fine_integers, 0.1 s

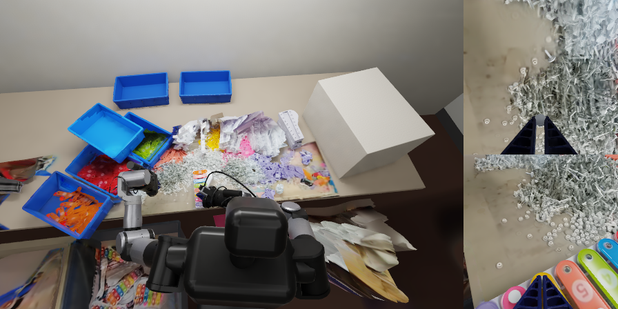R 355 223 47, 25 85 -47, 96 -28 -1, 4. L 383 434 86, 24 -5 -97, 96 19 23, 10. Camera -49 38 1284, 48 0 -88, 4 -100 2
35482,22278,4711,-18144,-13535,-10835,385,38261,43378,8560,18684,22411,1683,984

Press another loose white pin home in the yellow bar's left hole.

35600,21998,5326,-18123,-13618,-10870,364,38413,41370,9431,19934,20583,2803,0
